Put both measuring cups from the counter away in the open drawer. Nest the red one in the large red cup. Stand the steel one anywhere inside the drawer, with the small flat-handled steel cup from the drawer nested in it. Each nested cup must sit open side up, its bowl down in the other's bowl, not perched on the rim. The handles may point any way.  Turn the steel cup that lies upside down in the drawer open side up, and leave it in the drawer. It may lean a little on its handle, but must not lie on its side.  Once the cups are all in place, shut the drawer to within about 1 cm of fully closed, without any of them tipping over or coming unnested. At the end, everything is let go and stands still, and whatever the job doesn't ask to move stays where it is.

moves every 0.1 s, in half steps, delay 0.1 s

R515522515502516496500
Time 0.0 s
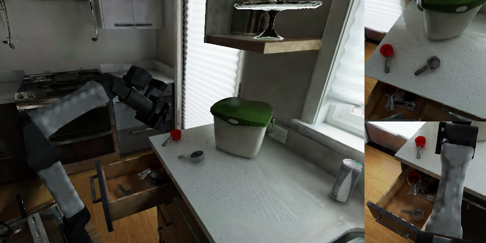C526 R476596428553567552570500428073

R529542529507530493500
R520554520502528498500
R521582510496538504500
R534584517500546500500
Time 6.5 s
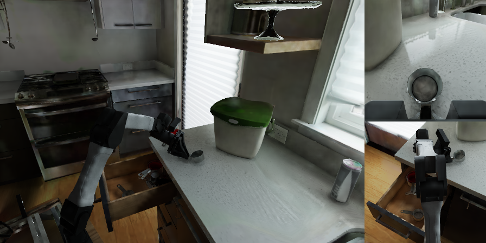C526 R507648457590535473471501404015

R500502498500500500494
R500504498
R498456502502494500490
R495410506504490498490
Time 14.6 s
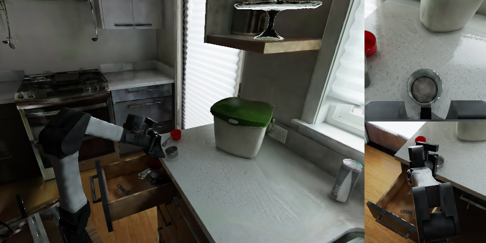C526 R477645454578549538552483416015

R451454509496446496490
R451454509496446496490
R451458507496446498490
R451462507498446498490
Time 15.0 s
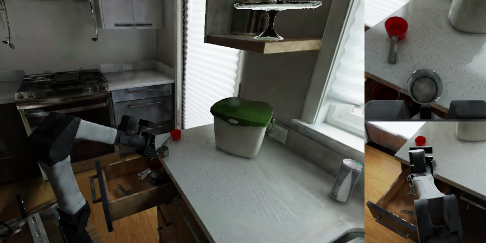C526 R468645453563555554573481435015

R453462510498446496490
R455464510498446496490
R457466510498446496490
R459468510500446496490
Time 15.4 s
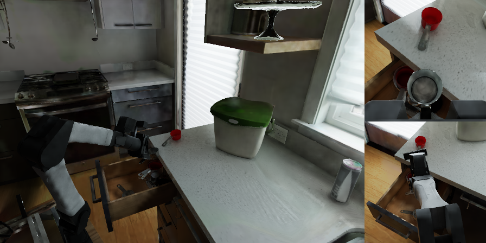C526 R459647452543562565589481459015

R461470510500446496490
R468470515503446494490
R472470521503446494490
R474474522503448494490
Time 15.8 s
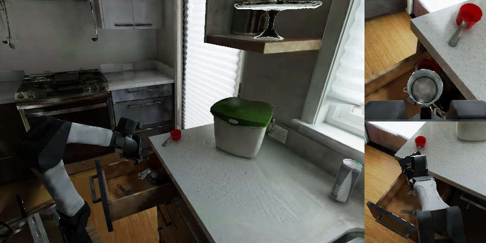C526 R450650452521568570598485486015

R476480522503448494490
R479484528503448494490
R481488528503446494490
R485488535505446494490
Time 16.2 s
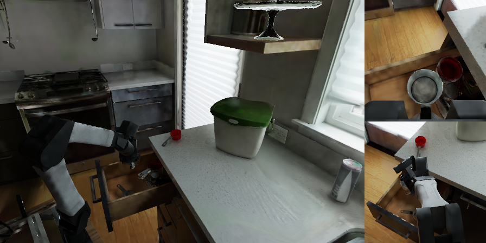C526 R442656450498573568599490513015

R490482543507446493490
R493482548509446493490
R493486548511446493490
R496488542511452493490
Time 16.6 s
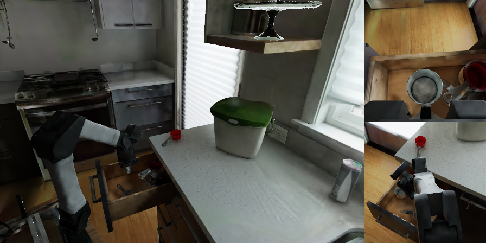C526 R436662450476577559592498539015

R497490536511458493490
R501486536511466491490
R507484537513472491490
R502498542511466491490
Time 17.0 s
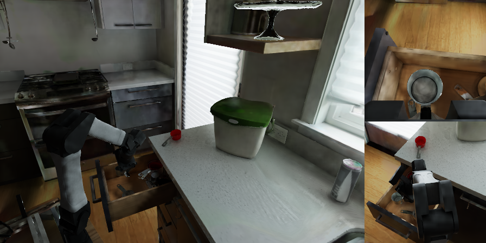C526 R432667449462578550583504556015

R496512544509458493490
R502504546511464493490
R512504545515476491490
R521500550519486488490
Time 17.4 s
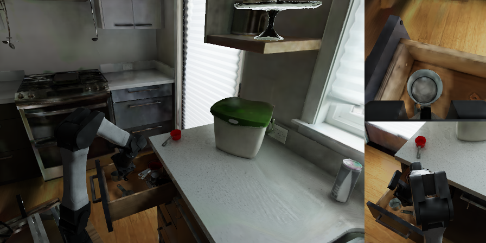C526 R428674448452579539572510569015

R521504548519490488490
R518506538515492489490
R515506530511494491490
R514506523509496493490
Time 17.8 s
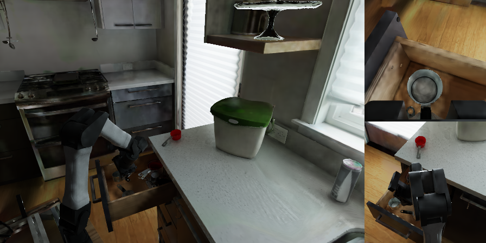C526 R429677451452578541569505572015

R512508521507496495490
R512508519507496495490
R512508519507496493490
R512506521507496493490
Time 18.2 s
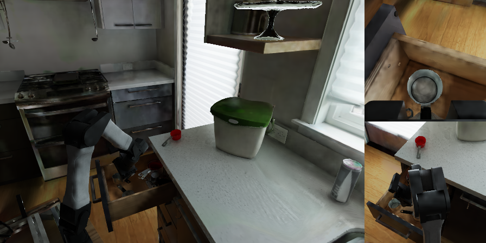C526 R428681452451577540568506573015

R512500519507496493490
R514496519507496493490
R514490521509498493490
R514490521509498493490
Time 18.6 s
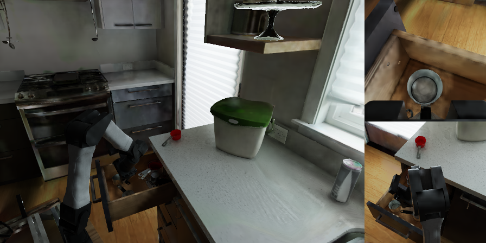C526 R428682451451578539568506573015

R514490521509498493490
R514490521507498493490
R514490519507498493490
R512490517507500495490
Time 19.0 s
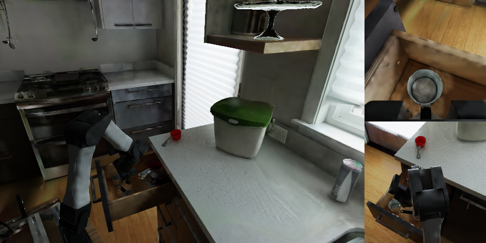C526 R428682452451577540567505574015

R512490517505500494490
R511490515505500494490
R511492513
R507494509
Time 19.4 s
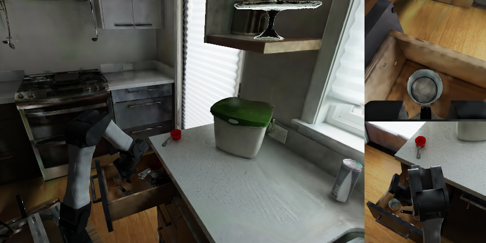C526 R429682453452577541567502574015

R504496504
R502496504
hold
hold
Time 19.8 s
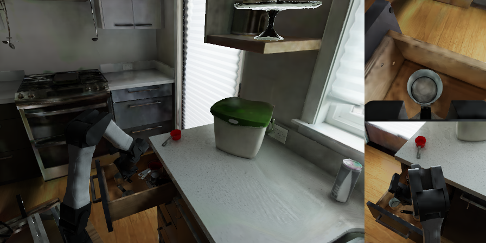C526 R430681454453578542567501574015

R500498502500500500517
R500498502500500500517
R500498500500500500515
hold
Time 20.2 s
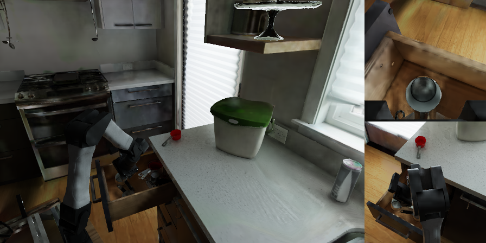C526 R430681454453578542567501574034

hold
hold
hold
hold
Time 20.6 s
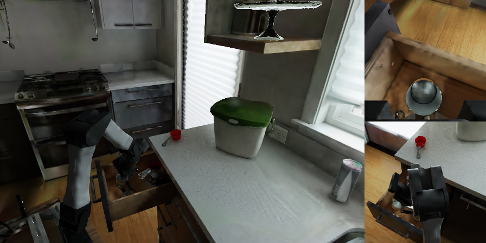C526 R430681454453578542567500574032

R506458505502502498500
R513416513506502497500
R528416503499512488500
R543430492494520479500
R548468464480528478500
